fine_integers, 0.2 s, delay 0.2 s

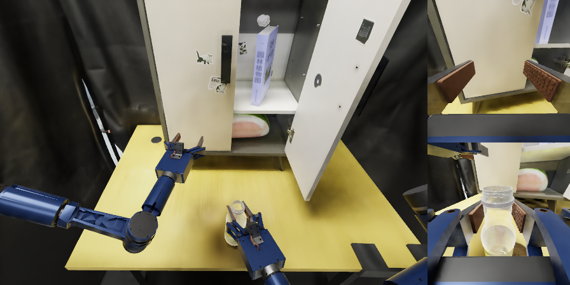R 360 -65 187, 94 31 -14, 32 -95 0, 39. L 565 81 296, 97 -23 0, -23 -97 1, 74. Base. Camera 20 1 720, 77 0 -64, 0 -100 0
36022,-6542,18708,-21987,-3560,-19056,3918,56494,8061,29569,20995,-2412,20901,7351,0,0,0

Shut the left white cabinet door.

39071,-11235,18403,-21954,-3575,-19099,3299,56492,8054,29555,20994,-2410,20898,7537,0,-3,-6
